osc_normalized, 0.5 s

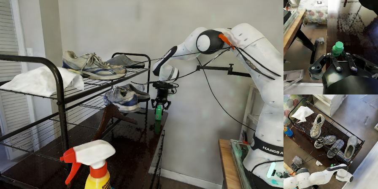R 506 -255 46, -7 69 -72, 100 7 -3, 38. Camera 293 682 443, 33 -90 -28, -93 -35 5

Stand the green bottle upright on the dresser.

[0.000, 0.001, -0.012, -0.007, 0.007, -0.003, 1.00]
